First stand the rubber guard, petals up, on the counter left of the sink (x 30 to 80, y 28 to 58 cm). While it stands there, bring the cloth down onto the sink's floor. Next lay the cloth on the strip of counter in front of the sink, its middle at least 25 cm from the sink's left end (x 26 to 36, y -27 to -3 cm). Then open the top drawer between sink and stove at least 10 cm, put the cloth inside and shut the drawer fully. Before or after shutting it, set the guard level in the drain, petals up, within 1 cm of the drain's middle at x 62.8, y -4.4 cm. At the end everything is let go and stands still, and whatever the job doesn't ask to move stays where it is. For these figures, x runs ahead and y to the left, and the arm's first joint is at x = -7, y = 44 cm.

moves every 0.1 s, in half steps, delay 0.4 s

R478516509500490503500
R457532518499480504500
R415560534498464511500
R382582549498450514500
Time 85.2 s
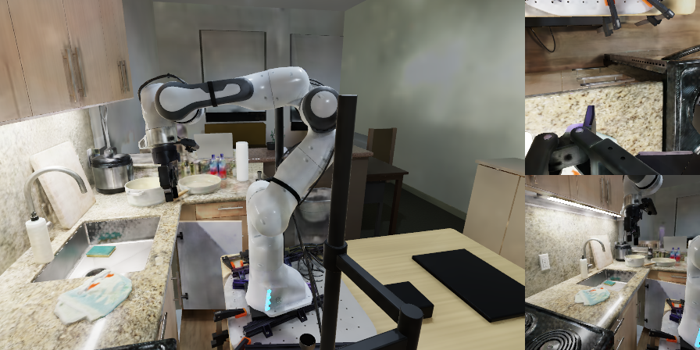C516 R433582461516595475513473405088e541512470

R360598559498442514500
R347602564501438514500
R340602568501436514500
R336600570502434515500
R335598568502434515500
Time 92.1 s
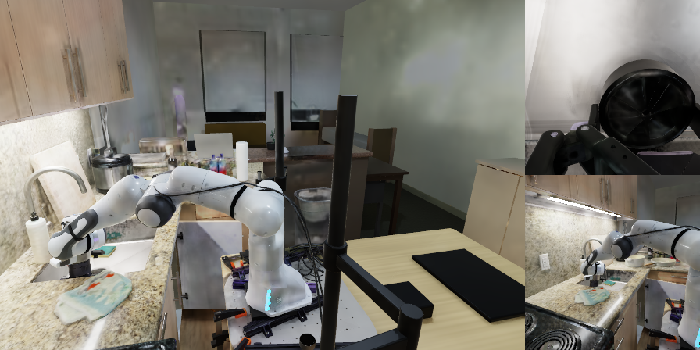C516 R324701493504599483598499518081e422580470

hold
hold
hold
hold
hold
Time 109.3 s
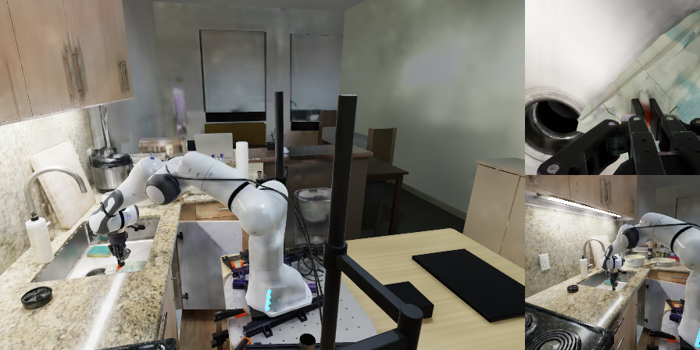C516 R338693545498600500586502450009e428570487

R506502505
R504502504
hold
hold
hold
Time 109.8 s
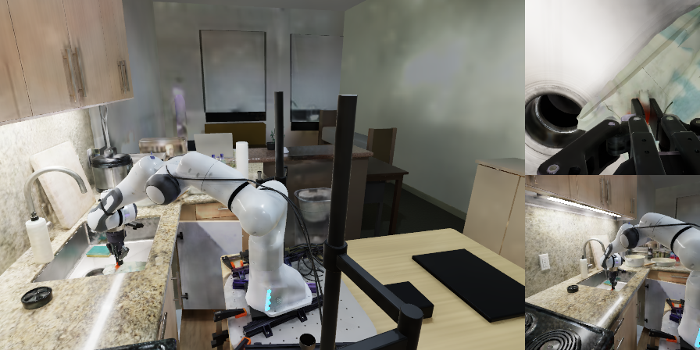C516 R337691545499600499587501451009e428570487

hold
hold
hold
R500480506500518500492
R502460513500534500492
R507424525499560499492
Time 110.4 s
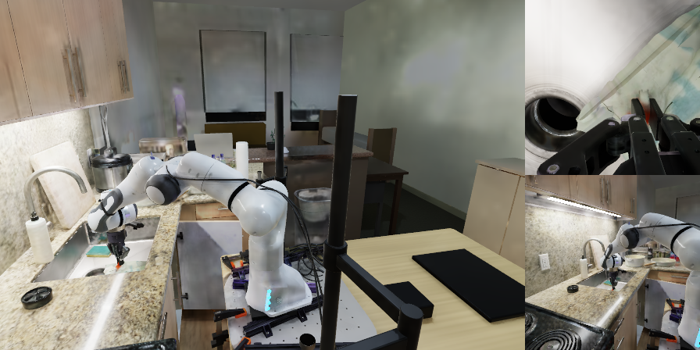C516 R338691545500600500587500451009e428570487

R513394531497582500492
R517370535496598502492
R523362534494604503492
R530364533493608505492
R538370532493608505492
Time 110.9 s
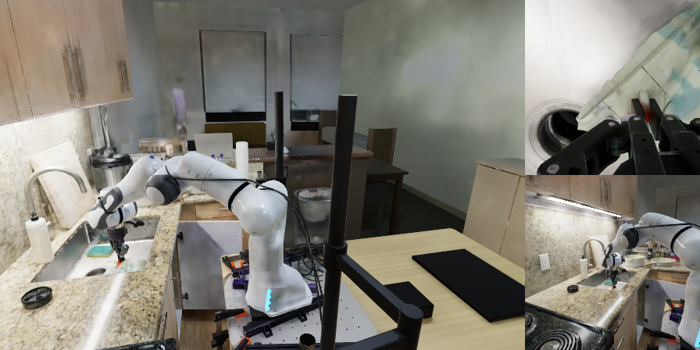C516 R338687549501600503576501435009e428568487

R552382532493608505492
R565390530493608505492
R594396534493598505492
R616400539492588503492
R635416534490574505492
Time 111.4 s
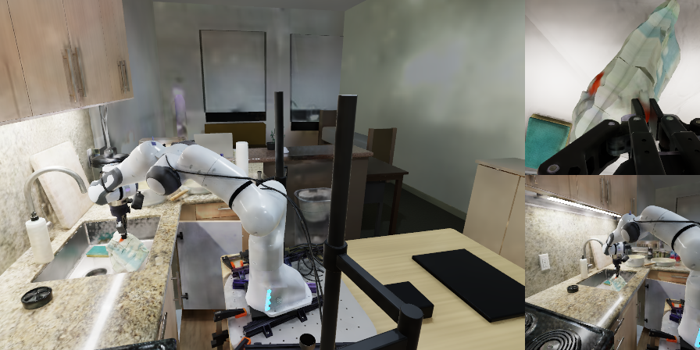C516 R342661562502600504514504401009e431557486

R643432528489566506492
R638460509489544506492
R630482494490526508492
R618502483490512508492
R611514482493504507492
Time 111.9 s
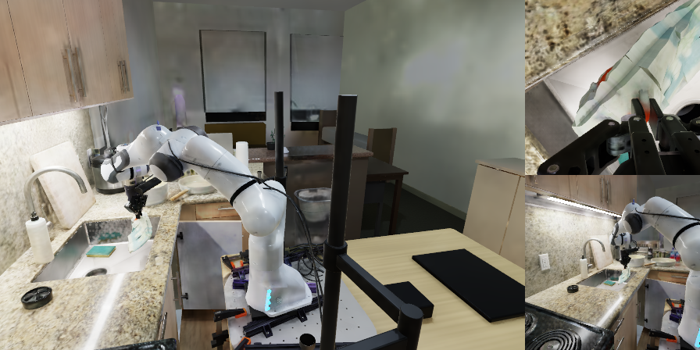C516 R358645574503600505464506407009e435547485

R597528480495500509492
R584536482496496507492
R566544481496496507492
R550548481498496509492
R532548480496496510492
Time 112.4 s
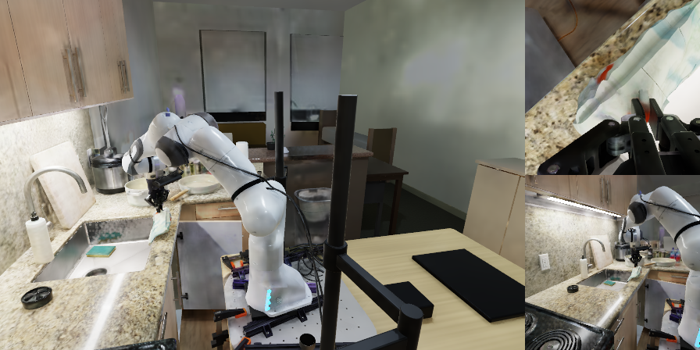C516 R380642579504600502449504414009e442536485

R518548481496496510492
R506534481496494510492
R501522484496494510492
R499514489498496509492
R500510492498496509492
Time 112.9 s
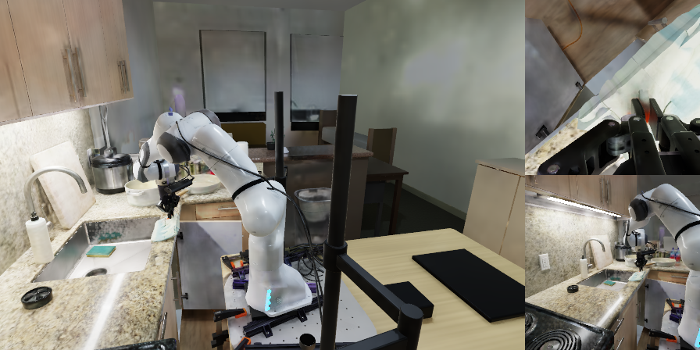C516 R391650579505600502449504414009e444534484

R500510492498496509492
R500510492498496509492
R501508490498498509492
R502502491497498506492
R501498490
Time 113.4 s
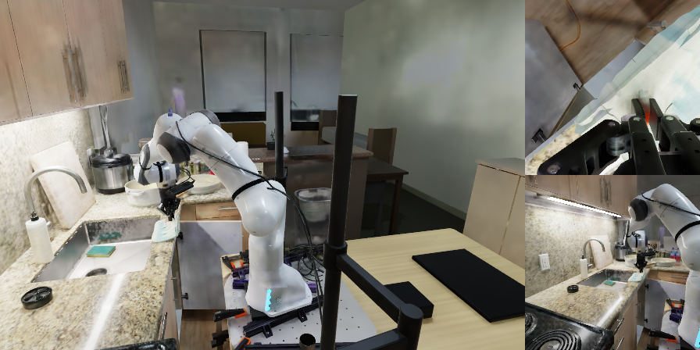C516 R391652578505600501449504414009e443534484

R500496492
R500496492
R501498496
hold
hold
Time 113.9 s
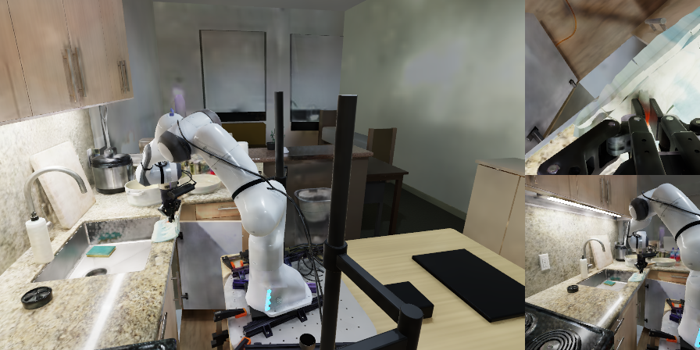C516 R391654578501600501451501413009e444533485

hold
hold
R500500503500500500528
R500500503500500500528
R500500503500500500527
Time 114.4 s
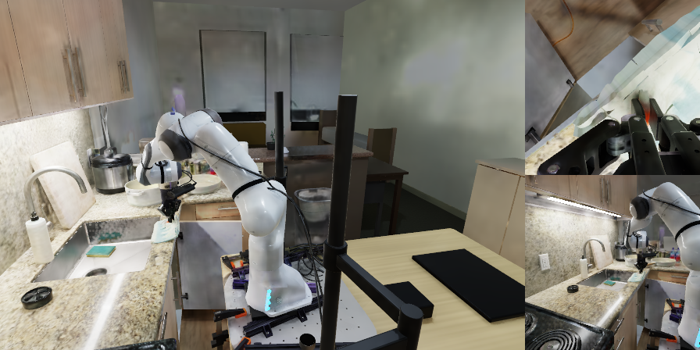C516 R391653577501600500451500413009e445532485

R500500503500500500516
R500500503500500500507
hold
hold
hold
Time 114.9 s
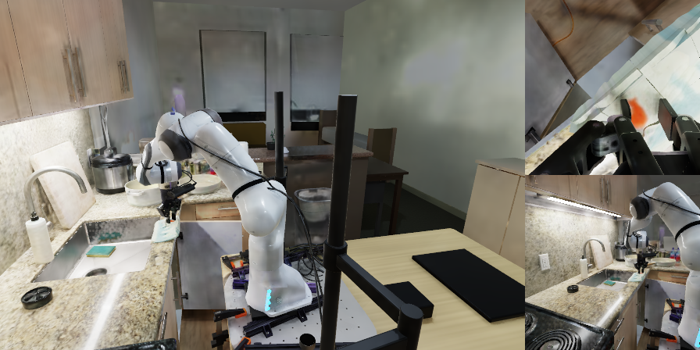C516 R391653577501600500451500413038e445532485

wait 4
R501472499
R503444497
R515422463496522499500
R531410425489542498500
R547428375480570495493
R559454337474588495493
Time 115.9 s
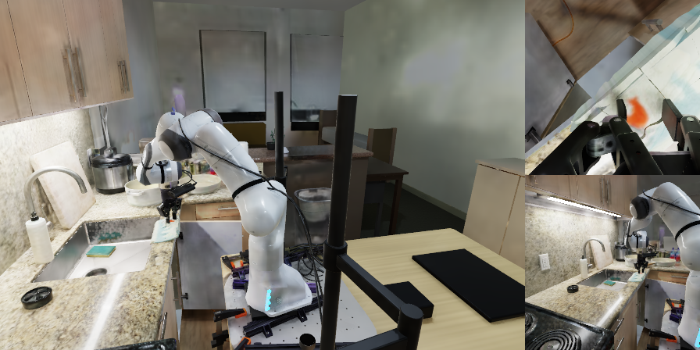C516 R391653577500600500451500413037e446531484

R568476316470598494492
R573488307470604494500
R575492306469608496494
R571492307469608499500
R569496311469610501492
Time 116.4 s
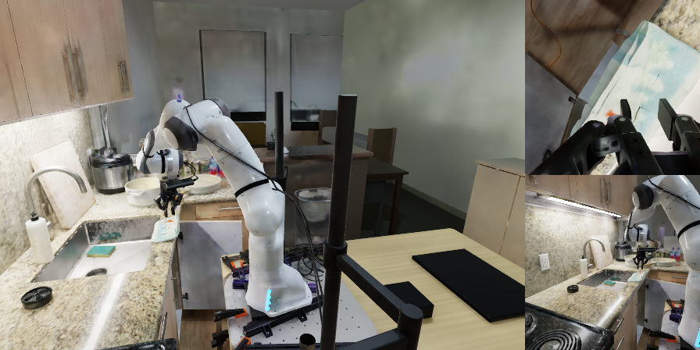C516 R394641564497600493425493434030e453522478

R568502313470610503500
R568512313463606504493
R569518311455600505500
R571530313445592510492
R568538319437588513495
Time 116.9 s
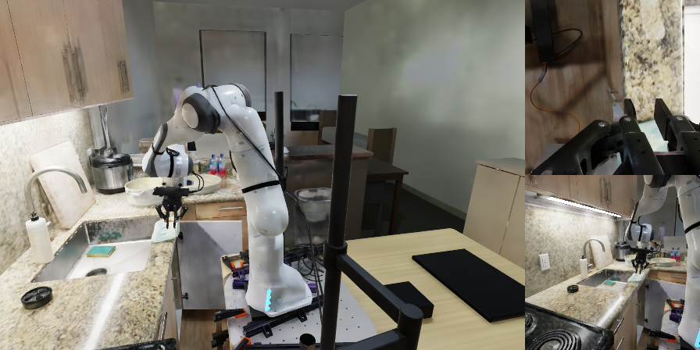C516 R405642533490597479401489496021e471510470

R563546336437580513493
R561552353441572511500
R555554372448564509494
R549554385452558508500
R540554393454552506494
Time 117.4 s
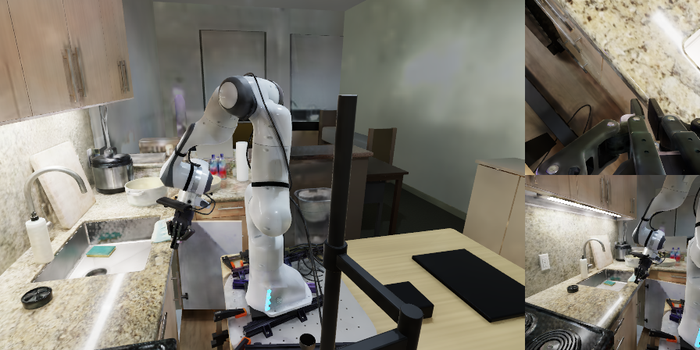C516 R417648500469587462417494555010e494504473

R534558406456550503500
R526564421470536500500
R522572431483522495500
R512580430494510495500
R505584423498502493500
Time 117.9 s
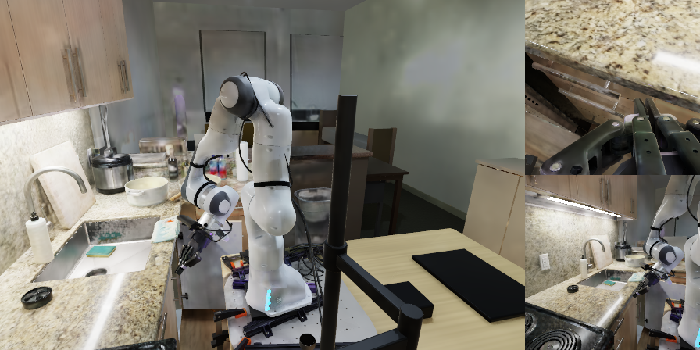C516 R425656474444567452445514583002e492504473

R501578431501498493500
R500570441501496493500
R497548468
R494530489
R492514503
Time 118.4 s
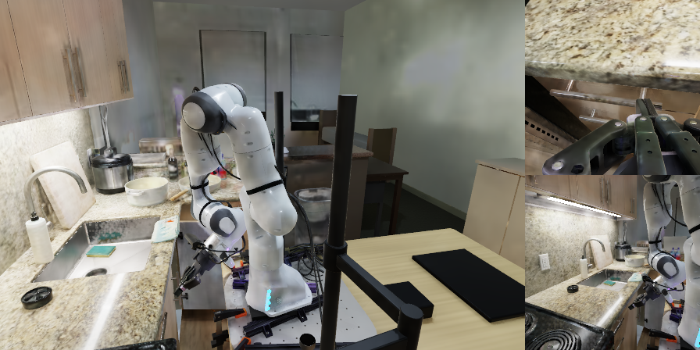C516 R427666458436561453458523588000e468510460

R489506506e486510498
R489502506
R490502505
R492502506
R496504504
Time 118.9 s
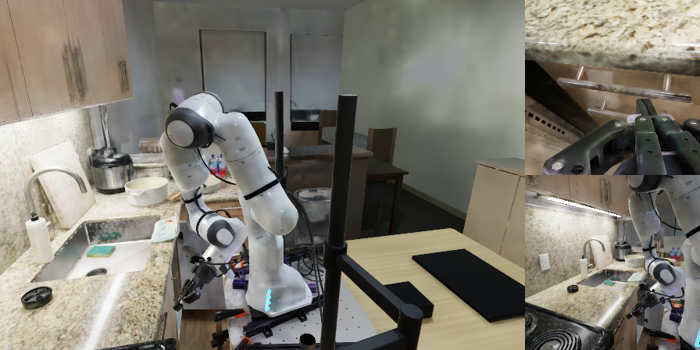C516 R429673451439563453457523587000e457517451

R497504503
hold
hold
hold
hold
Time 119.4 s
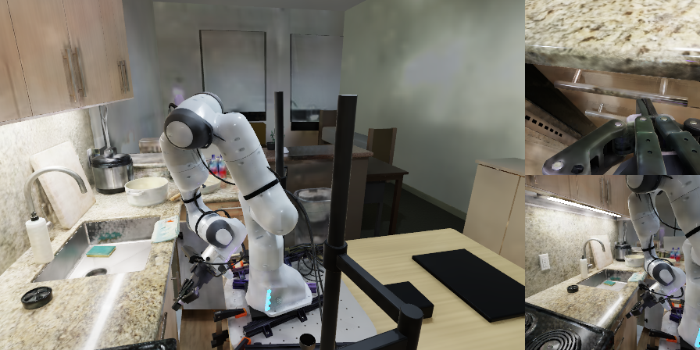C516 R427673452438563453457523587000e456517451

hold
hold
R484508491
R470520483
R456530476
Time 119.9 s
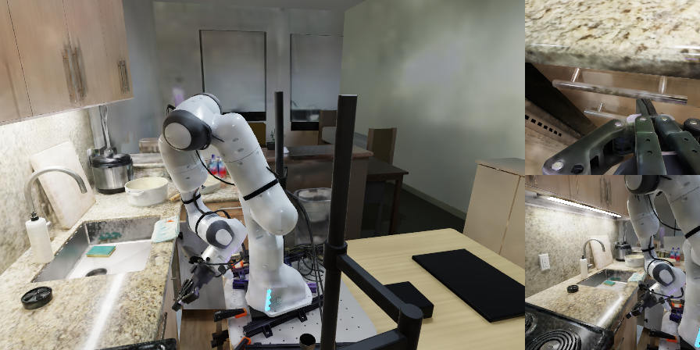C516 R427674452438563453457523587000e455518451

R451540474
R458542478
R464542480
R474538484
R480534487e471530484
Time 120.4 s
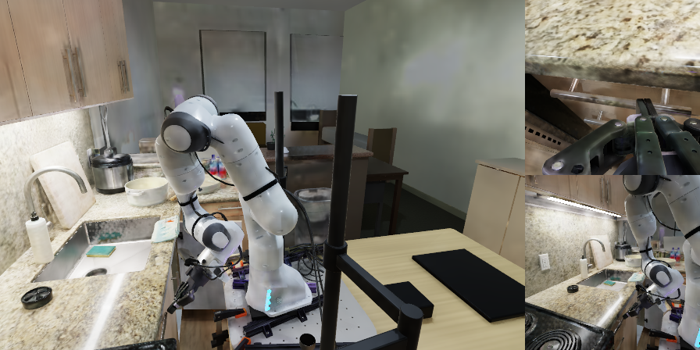C516 R423675450437562453457524587000e454520449

R484528491e477524490
R487524494
R487520499
R487520499
R490514502
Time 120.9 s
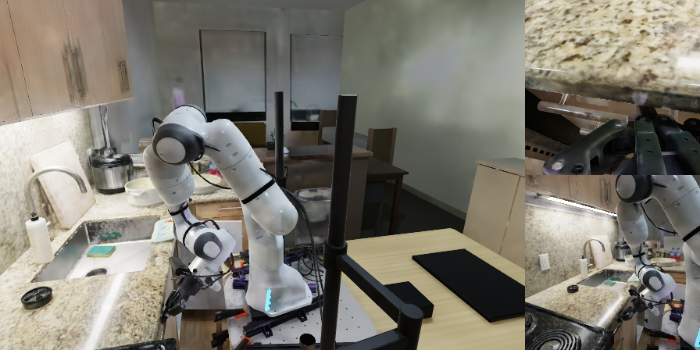C516 R417681446438562452457524587000e448525444

R493510502
R496506504
R496506504
R496506504
R496506504
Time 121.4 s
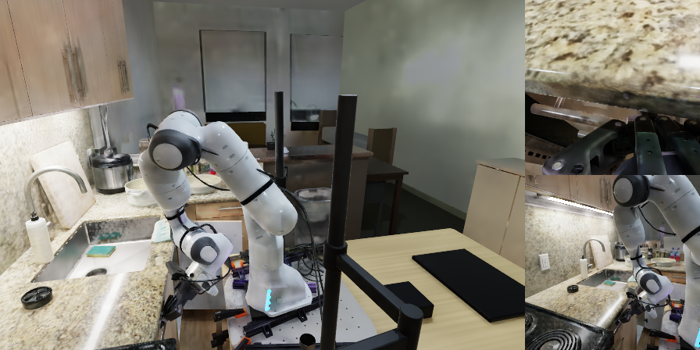C516 R415684444439563452457524587000e445528443

R496506504
R496506504
R496506504
R496506504
R516506506
R537506510503500497500
R560506511504500493500
R581506515505500486500
R601506519509498476500
R614506520511498467500
R620504523511496458500e548450522
R621504521511494456500e552448523
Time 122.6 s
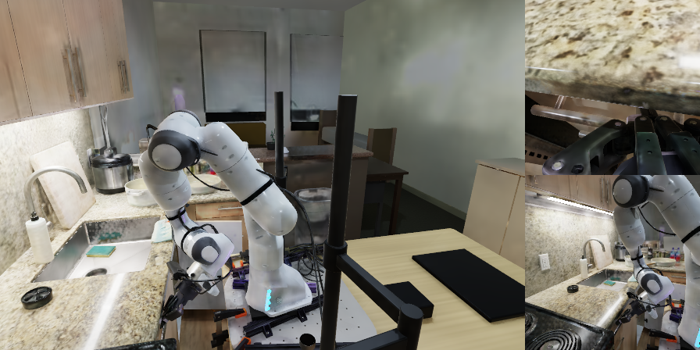C516 R416684445438562452458525587000e445528444

R621502521509492454500
R620500523506492454500
R618500522504492455500
R618498522502492456500
R618498522504492457500
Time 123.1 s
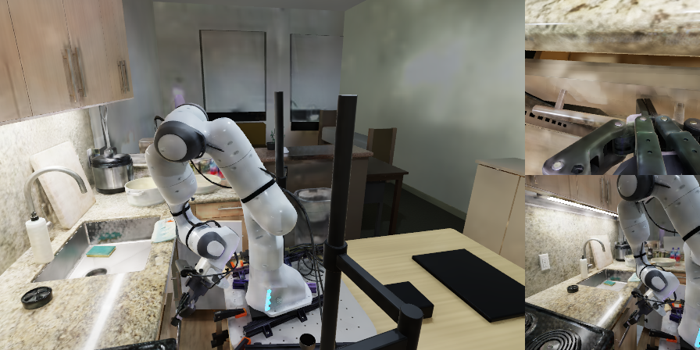C516 R428684447448572454462529588000e449524446

R617496520502492459500
R611496520503492462500
R607496519503492464500
R584494515503494476500
R563494511504496484500e518486516
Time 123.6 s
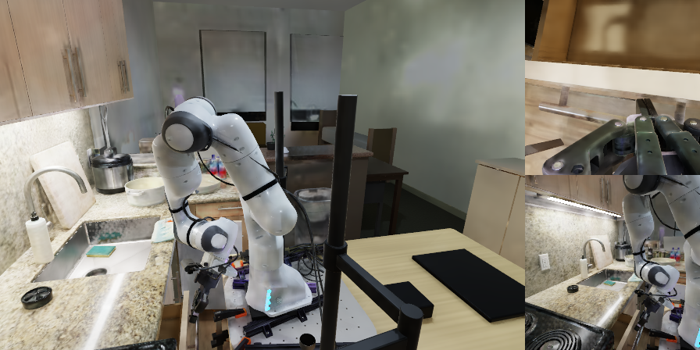C516 R443684450468582452467538586000e454519449

R547494508504496490500
R537494507502496491500
R533494506504496493500
R530494506504496493500
R526494505504496496500
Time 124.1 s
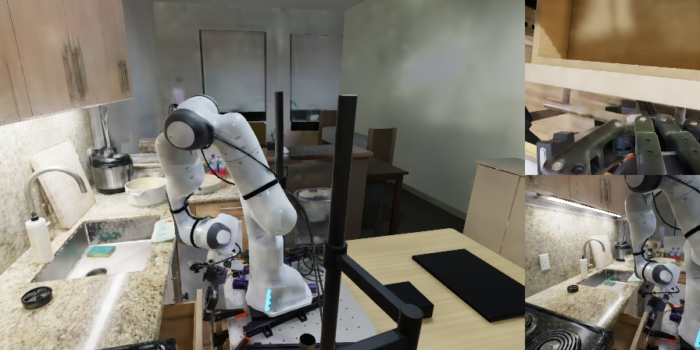C516 R453684452480585451472543586000e455518450

R521494503504496496500
R521494503
R520496502
R521498500
R521498500
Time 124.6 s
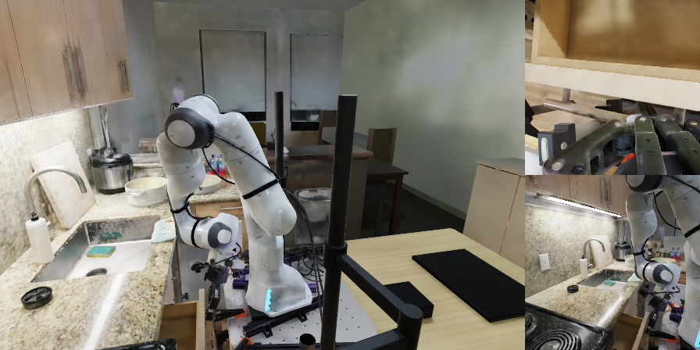C516 R455684452482585451472543586000e456518451

R520500499
R520500499
R520500499
R520500499
R520500499
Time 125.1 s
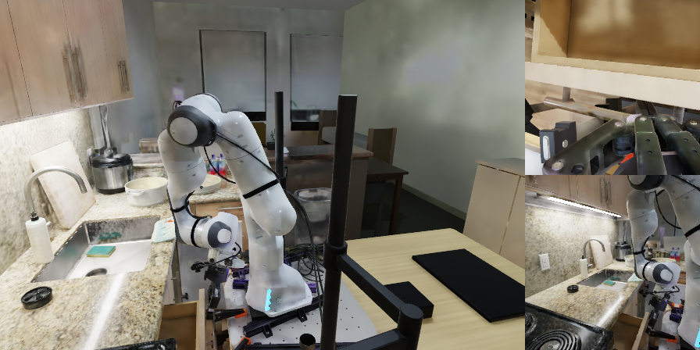C516 R455684453483586452471542586000e457517452

R517494505498498487500
R515488508495498479500
R511476518493496466500
R501468528492496458500
R478454556497500465500
R450440582500506476500
R435430598505504488500
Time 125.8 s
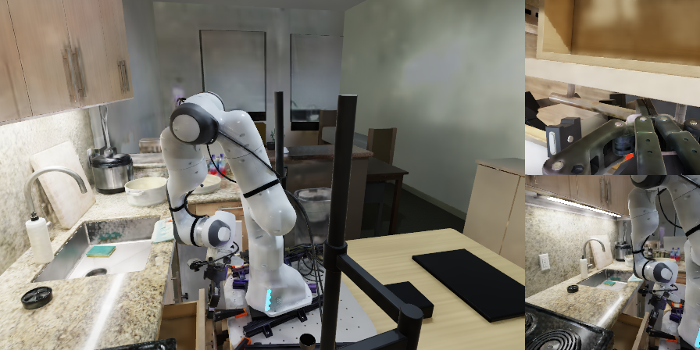C516 R457682453490586450473546585000e459515453

R432422601506502497500
R429416592505490510500
R429414584505482518500
R410406586504458531514
R394398593502440540507
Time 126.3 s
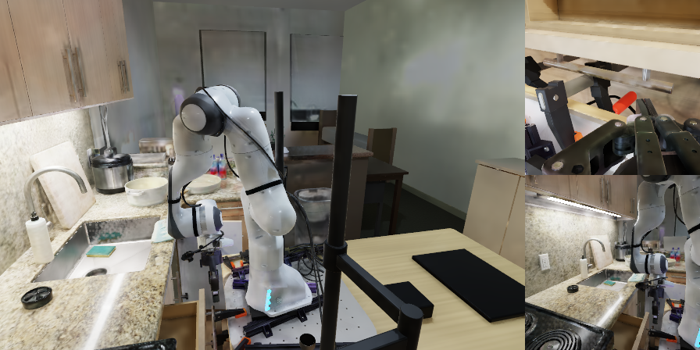C516 R459675467514587453480549585000e469510460

R379392600502424545511
R376390606501414544500
R383394613502406540514
R391400620503402538509
R402416628506402532512
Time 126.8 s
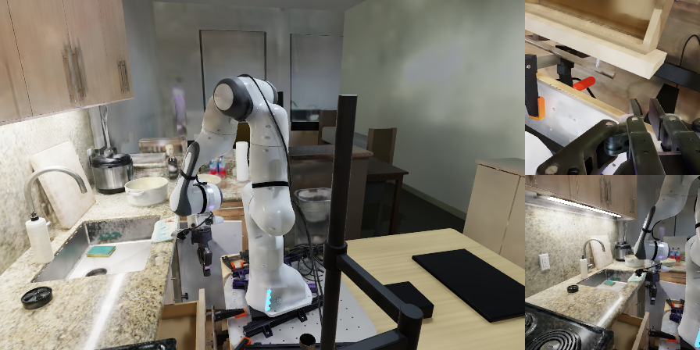C516 R448662486514592464453538579010e491504472

R408428633505402527505
R418446634506406517506
R421462634509410508500
R420478641511410502500
R416490648516408501500
